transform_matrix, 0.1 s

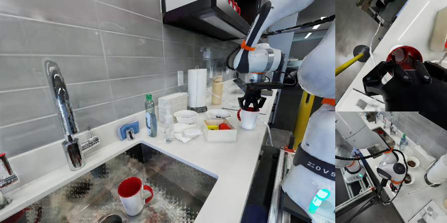R 241 -362 85, -3 4 -100, 76 64 0, 38. Camera 106 452 354, 64 -70 -32, -74 -67 -5
matrix: -0.643 0.765 -0.029 0.241 0.764 0.644 0.037 -0.362 0.047 0.001 -0.999 0.085; gripper: 0.038

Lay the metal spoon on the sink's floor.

matrix: -0.642 0.766 -0.030 0.241 0.765 0.643 0.037 -0.360 0.048 0.001 -0.999 0.086; gripper: 0.045
